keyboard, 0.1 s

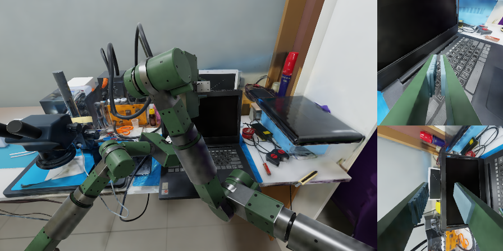R 39 201 527, 44 36 83, 3 91 -41, 40. L -20 433 528, 66 46 60, 67 0 -74, 6. Base. Head -12 33. Camera 508, 0 54 84, 100 1 0

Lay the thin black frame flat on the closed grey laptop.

R> d3 f8 w17 i2 x2 L> x1
